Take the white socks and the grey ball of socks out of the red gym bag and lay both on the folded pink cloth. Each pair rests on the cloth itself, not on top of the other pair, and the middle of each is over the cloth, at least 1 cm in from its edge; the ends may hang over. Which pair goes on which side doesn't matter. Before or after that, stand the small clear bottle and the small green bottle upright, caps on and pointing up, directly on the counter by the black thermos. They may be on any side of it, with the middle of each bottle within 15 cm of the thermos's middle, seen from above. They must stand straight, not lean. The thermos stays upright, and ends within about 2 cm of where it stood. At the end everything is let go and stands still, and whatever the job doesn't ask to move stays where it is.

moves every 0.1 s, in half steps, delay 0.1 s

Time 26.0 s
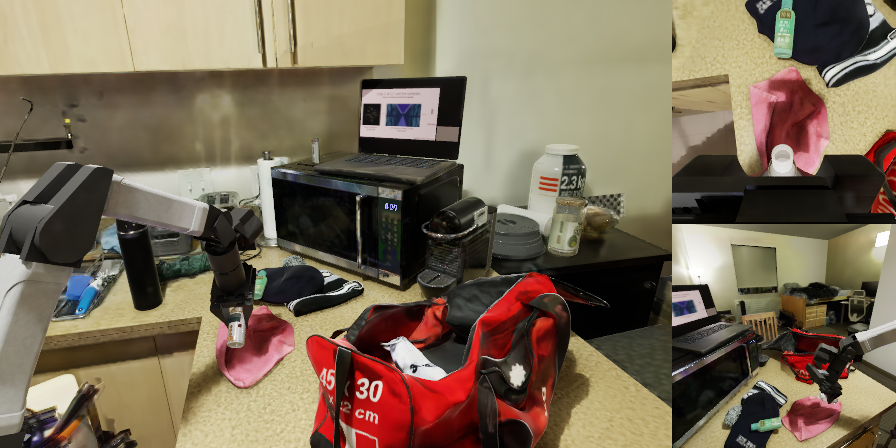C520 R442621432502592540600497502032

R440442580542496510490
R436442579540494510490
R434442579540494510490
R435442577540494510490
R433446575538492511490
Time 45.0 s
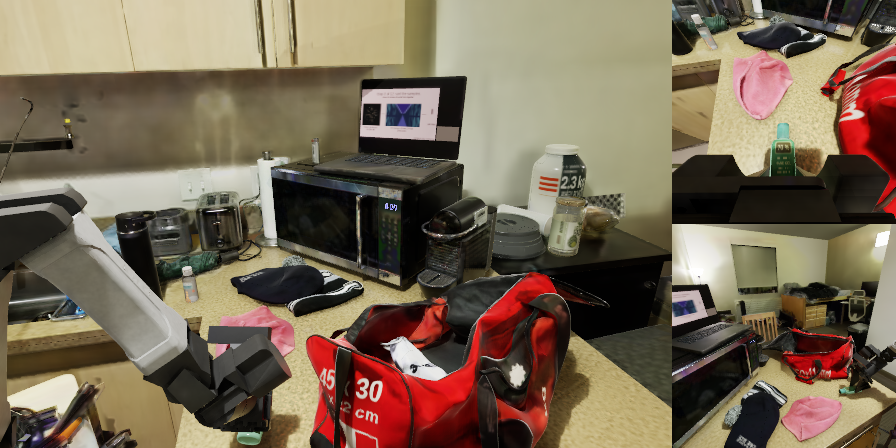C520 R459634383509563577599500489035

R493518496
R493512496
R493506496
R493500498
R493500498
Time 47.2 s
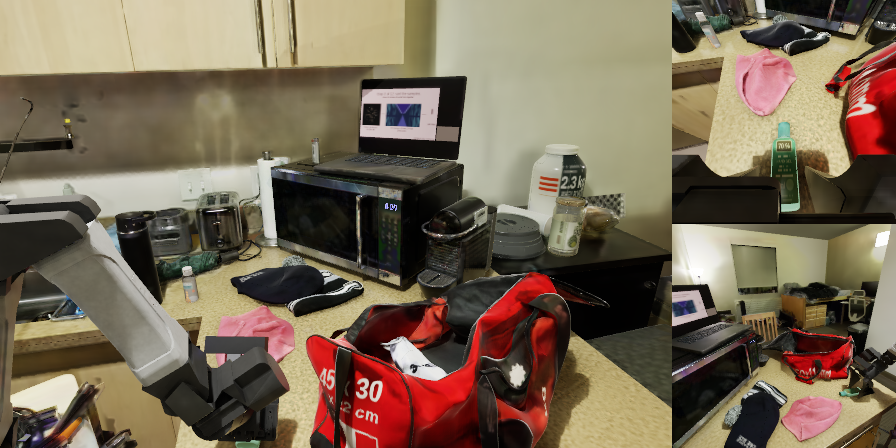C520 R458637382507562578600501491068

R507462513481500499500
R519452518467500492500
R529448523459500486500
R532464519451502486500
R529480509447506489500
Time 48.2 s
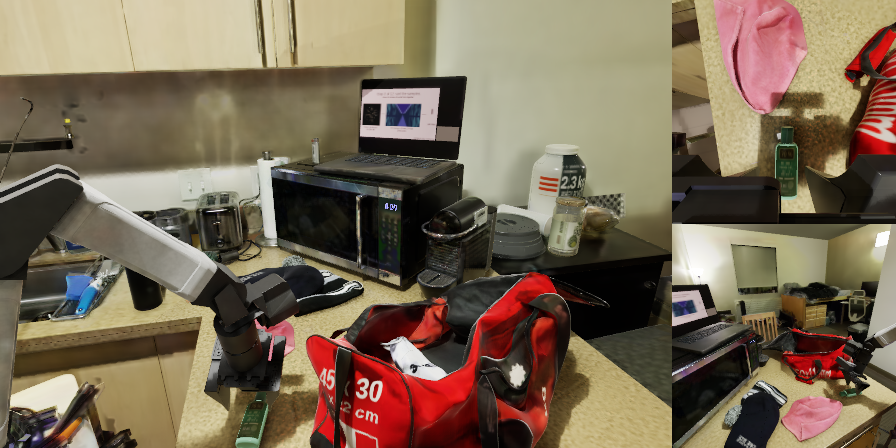C520 R457631386500593536600502495068

R521508501444506492500
R518512499444506492500
R518518499446506489500
R518520497456506489500
R514520496466506490500
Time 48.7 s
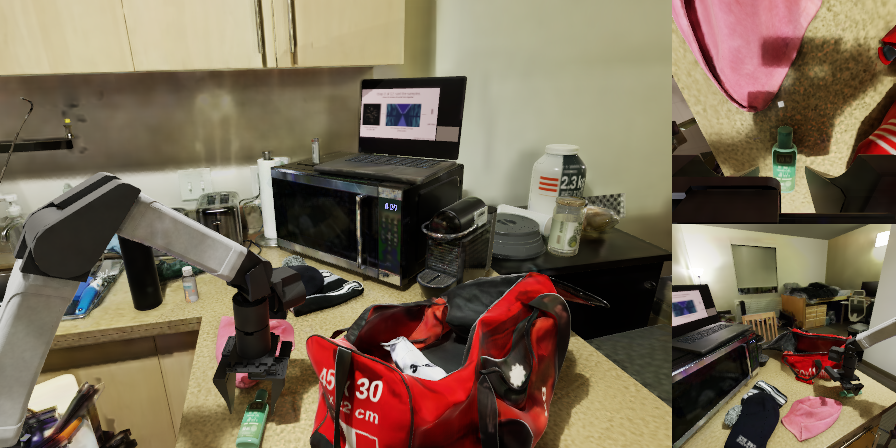C520 R458635386499600498600501495068

R512516497475504490500
R510514499479504491500
R507516502480502493500
R505516503482502494500
R503512505486502495500
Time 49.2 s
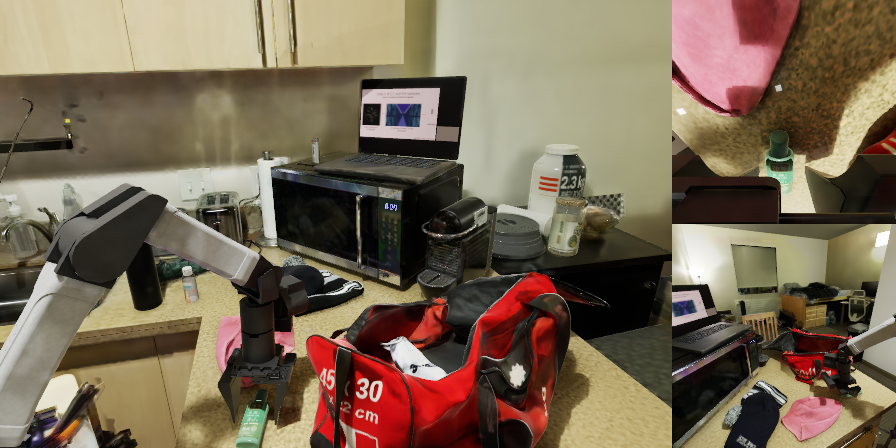C520 R459638385500599485600499493068

R502506506492502494500
R503502510496500493500
R503500510497500495500
R501502510
R503502510
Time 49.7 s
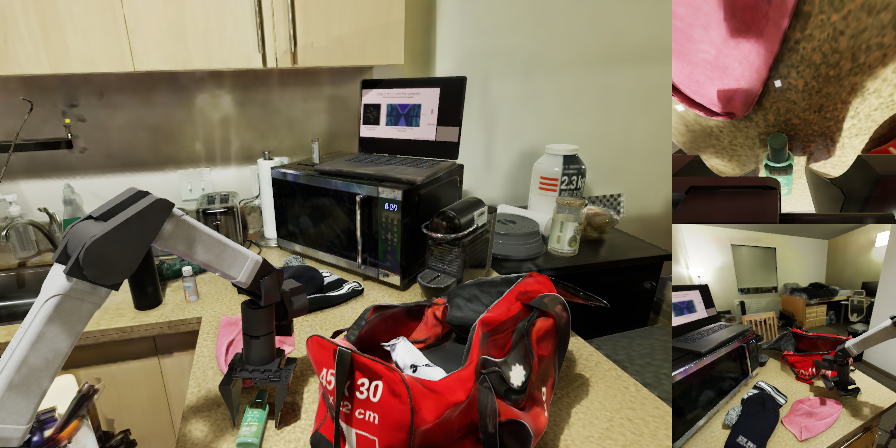C520 R459639385501598481600498493068

R500502506
R501502504
hold
hold
hold
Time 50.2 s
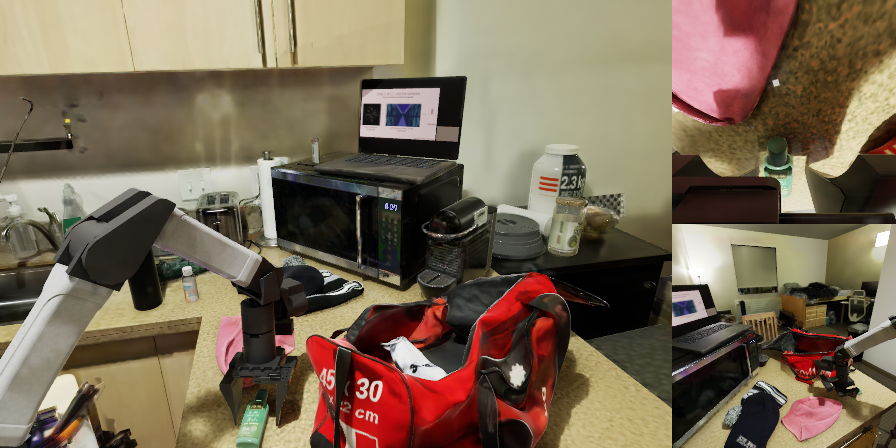C520 R460639386502598480600496493068

hold
R498500501500500500460
R498500501500500500460
R498500501500500500460
R499500498500500500464
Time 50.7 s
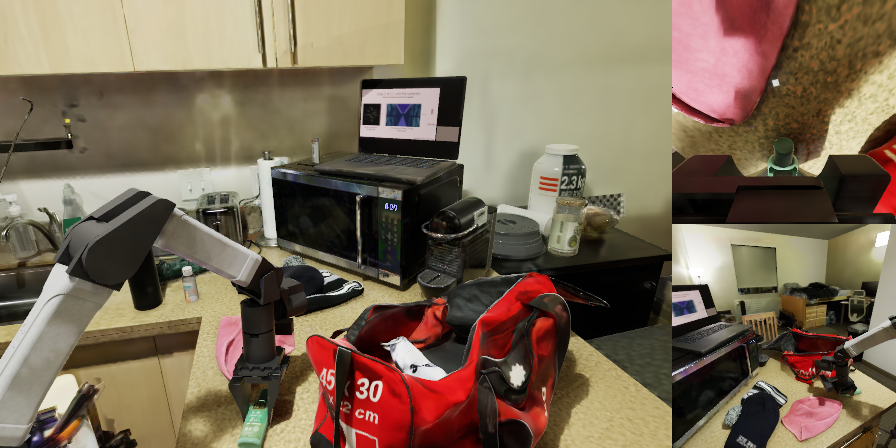C520 R460639386502598480600496493037

R499500498500500500465
R499500498500500500465
R499474498
R499446498
R495416528512500499490
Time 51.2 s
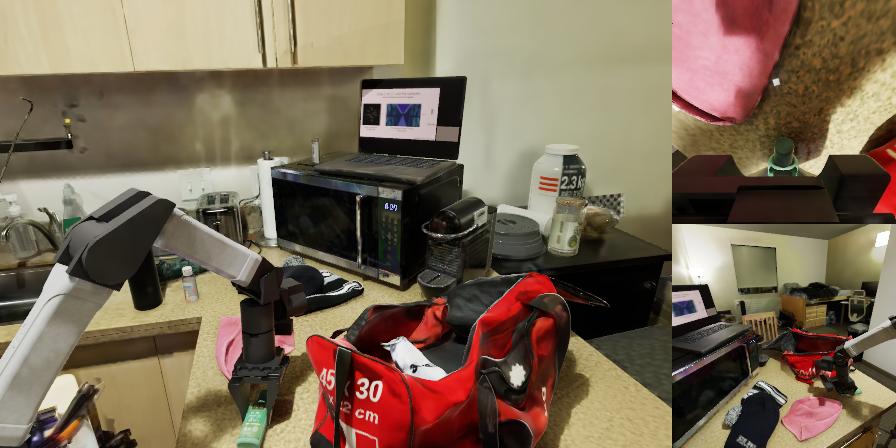C520 R458638384499597477600499493036

R498394565527500493490
R493398593541500489490
R488412604547500492490
R479432601547500496490
R481454569533502500490
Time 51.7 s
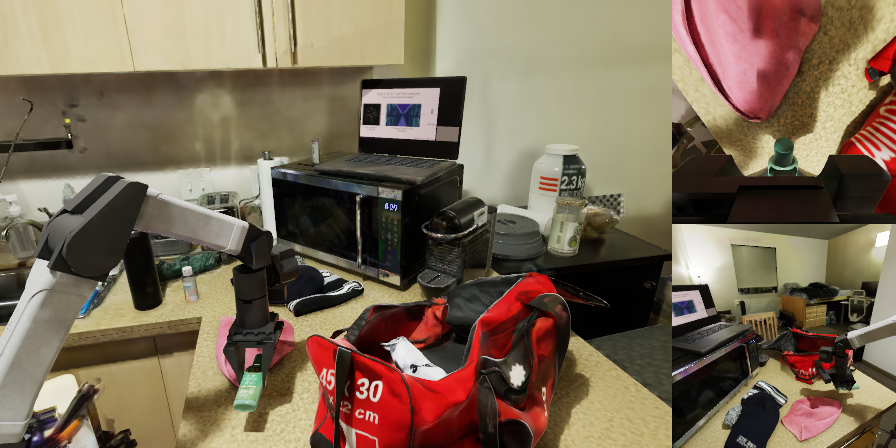C520 R456625397503600492600497494036

R481456571535502499490
R483452583541502498490
R482446598547500496490
R475440604547500498490
R474440604547500498490
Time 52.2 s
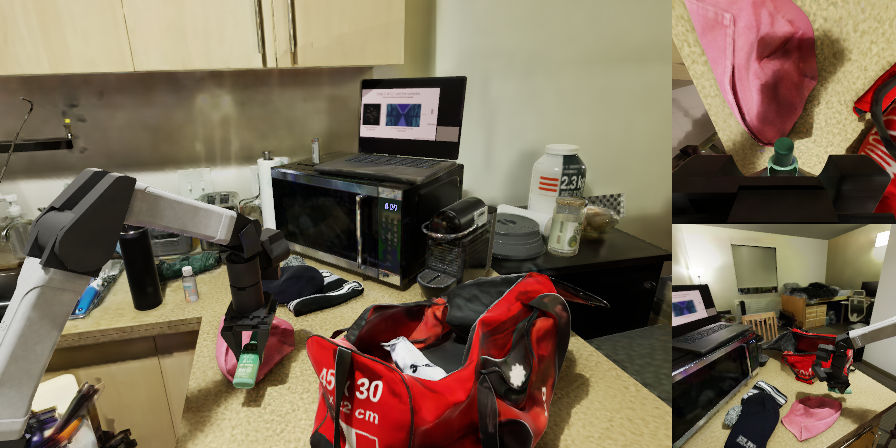C520 R453624411504599510600497494036

R475442602547500498490
R472440598548500500490
R469438595546500500490
R468440589544500503490
R463444586544500503490
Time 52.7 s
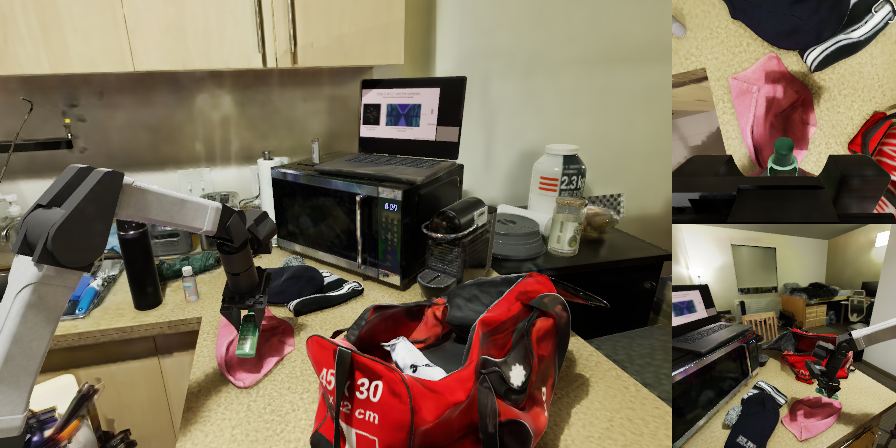C520 R450621429506594533600496493036

R458448583542498503490
R453452574538498504490
R448454571538498504490
R446454570539498506490
R448454563536498505490
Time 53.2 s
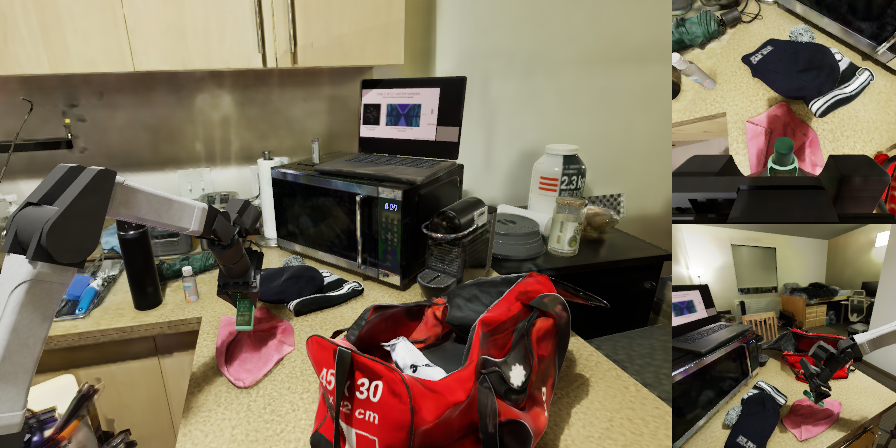C520 R443617449507581559600496493036

R443454560536498505490
R439454559538498504490
R438454556536498505490
R430456549535496507490
R425458546535496505490
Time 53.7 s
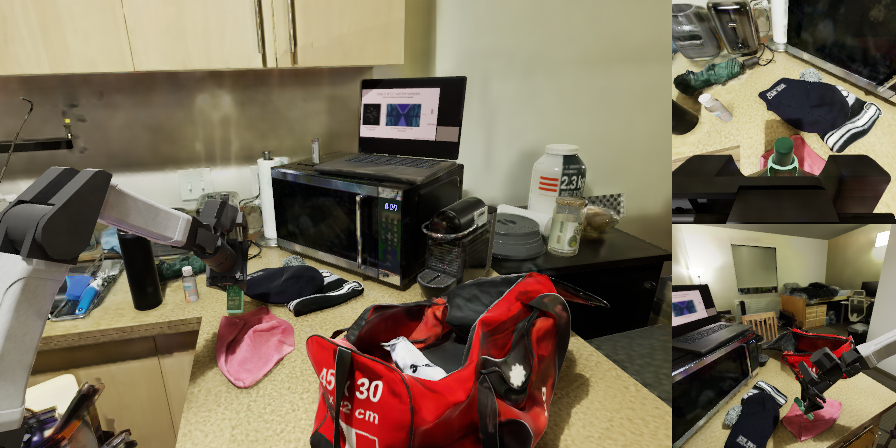C520 R433615464507564577600497493036

R422462543535498505490
R444466523524498504490
R444472515520500505490
R440474514523502502490
R430474516527502501490
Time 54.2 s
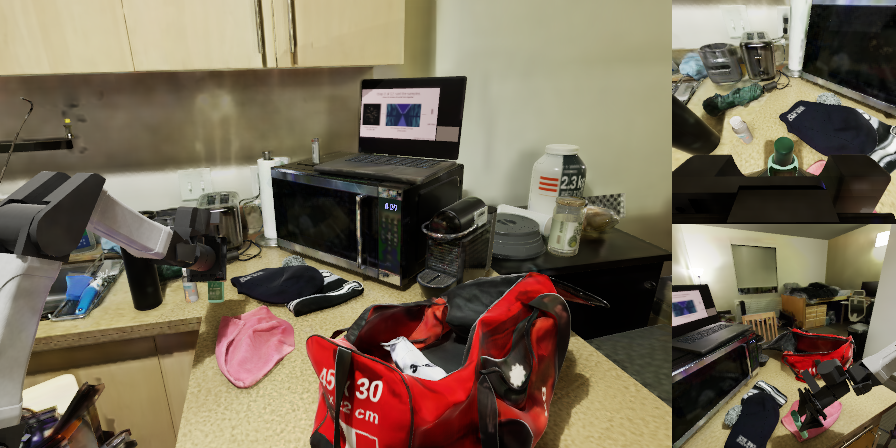C520 R420613472504548588600499496036

R438480508519502503490
R438486508518502504490
R441488513519504503490
R434496515521504501490
R444510508513502501490
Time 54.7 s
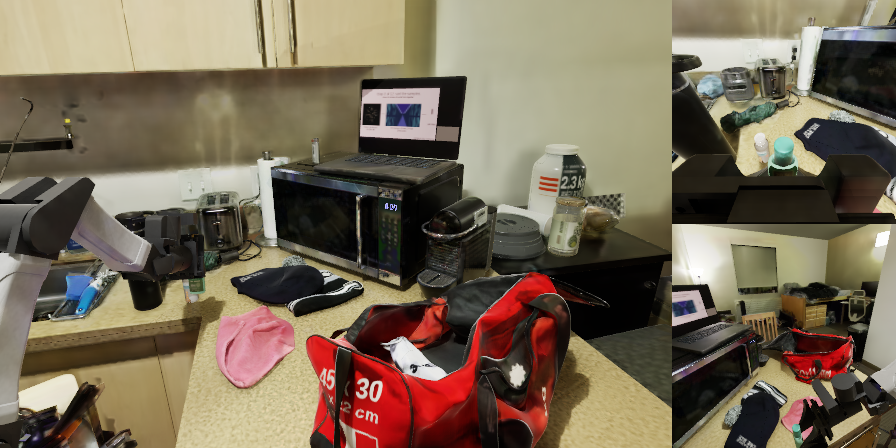C520 R406609477502533594600500497036

R446540506503502503490
R451556509501504502490
R450558515502506501490
R459542511
R475538509
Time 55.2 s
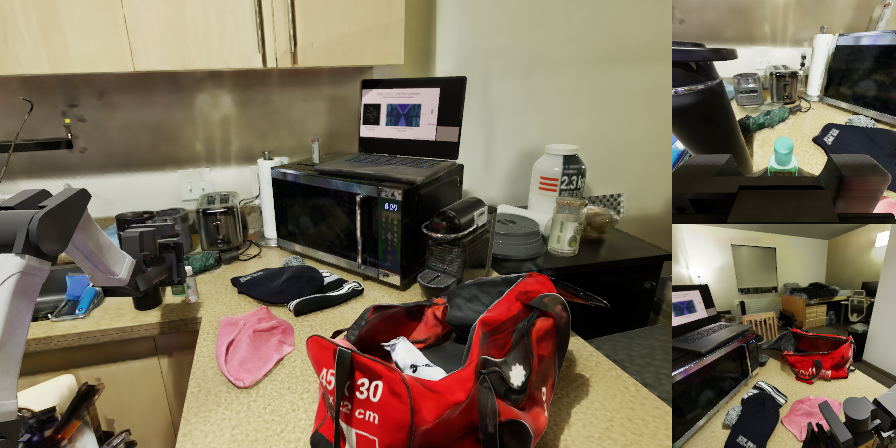C520 R392616480501528596600500499036

R493526512504504501490
R500526515504504501490
R497526513
R495512512
R495504512506500500490
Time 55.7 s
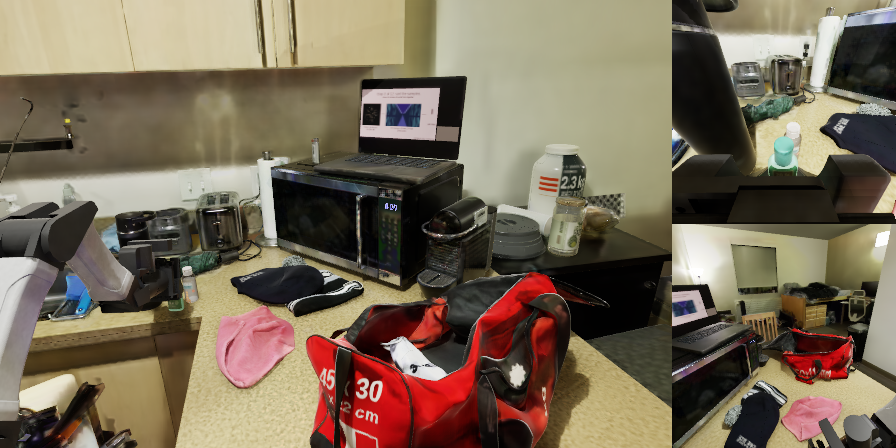C520 R390626481503530595600501497036

R499498511508500500490
R501500510506500500490
R502506508
R502508506
R501514504
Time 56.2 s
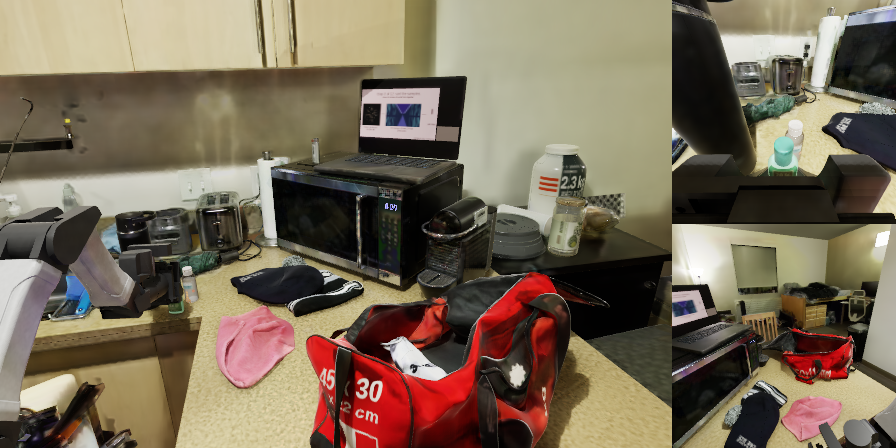C520 R389627482502527596600501497036

R501514502
R501514502
R502514499
R502514499
R501514498
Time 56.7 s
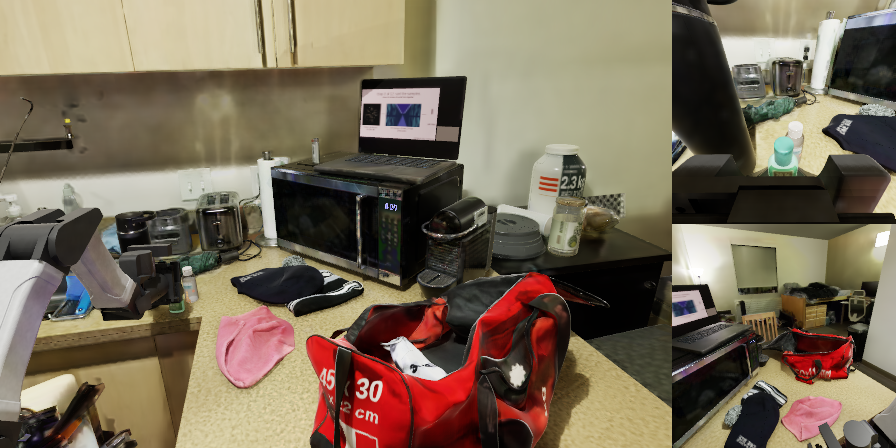C520 R389627483502525597600501497036

R501514498
R501514498
R501514498
R501512496
R501512496
R501512496
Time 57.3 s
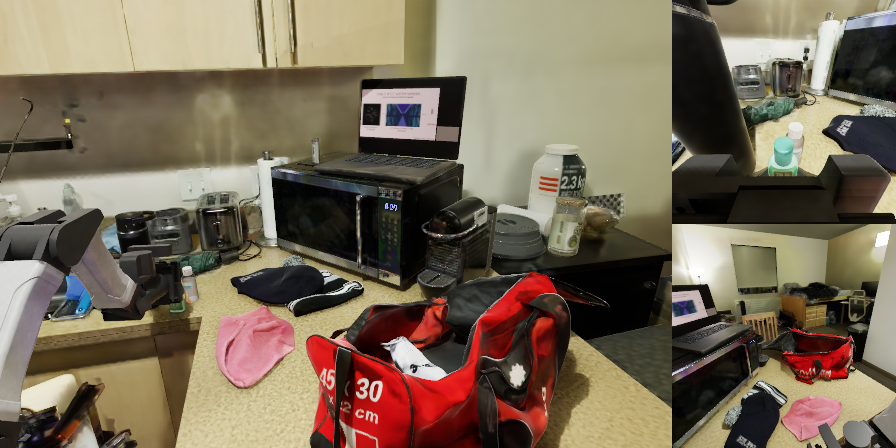C520 R389628483502525597600501497036

R501512496
R501512496
R501512496
R501512496
R501510496498500501539
R501510496498500501539
R501510496498500501536
R500488500502500499515
R499468504506500498500
R502468506506500498500
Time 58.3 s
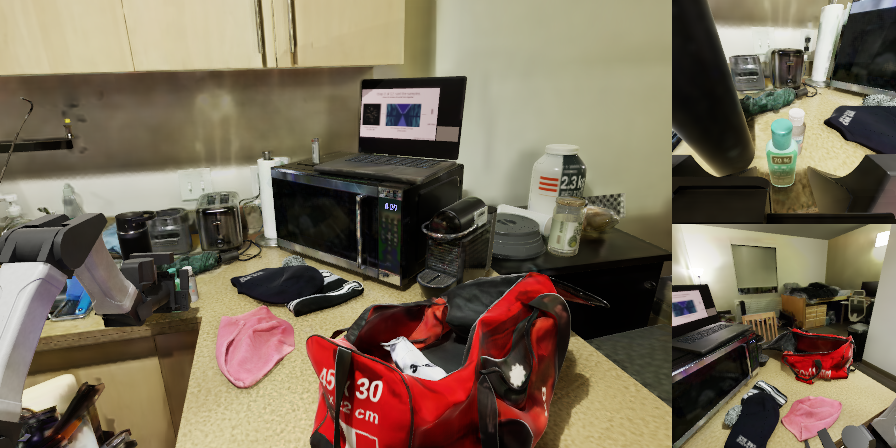C520 R389633482502529596600501497075

R502468506506500498500
R502468506506500498500
R501460479
R502454454
R517450440502504501500
R529452439501508502500
R537454443501508502500
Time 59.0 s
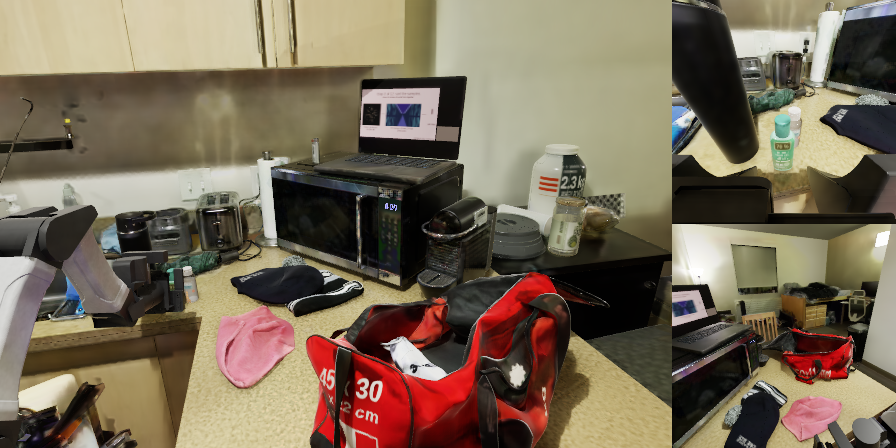C520 R389628472502530595600501497074

R559458449497512503500
R573462454493516506500
R575466454491518506500
R553472467495512505500
R552474468495512505500
